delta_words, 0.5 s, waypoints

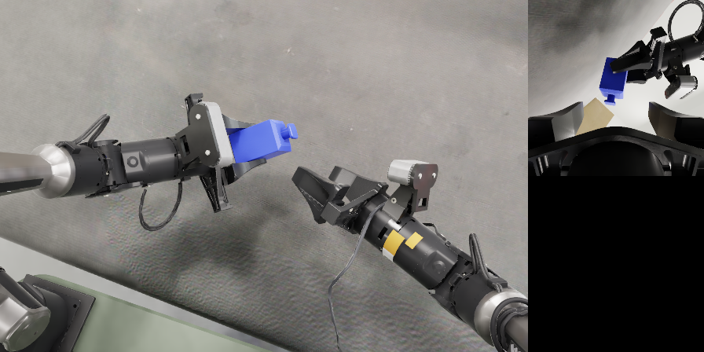R 76 650 273, -67 23 70, -60 -73 -33, 86. L -19 692 339, 81 46 37, -26 -28 92, 45. Camera 793, 0 92 39, 100 0 0

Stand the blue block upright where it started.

R right 1 up 25 away 6 tipaway 4 tipleft 1 L right 23 up 38 near 7 tipaway 4 cw 5 tipright 9 close 45
